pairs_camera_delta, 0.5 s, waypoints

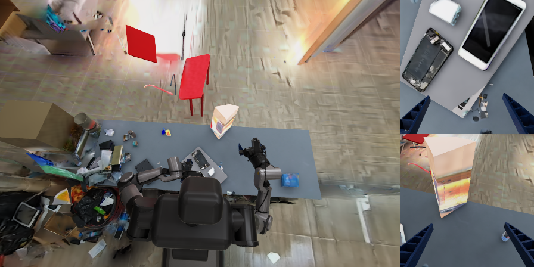R 308 65 1170, -17 -54 83, 98 -20 7, 101. L -75 265 1262, 27 24 93, -29 94 -16, 101. Camera 1395, 0 -38 -92

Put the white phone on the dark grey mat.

L: position x=+87 y=+77 z=+22 rotation rx=-2.5 ry=-4.7 rz=+32.2
